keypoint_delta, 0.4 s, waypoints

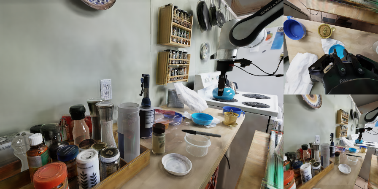R 417 144 722, -3 100 0, -55 -2 -83, 30. Camera 330, 0 21 98, 100 0 0

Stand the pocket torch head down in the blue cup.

R347396458468501532505497456
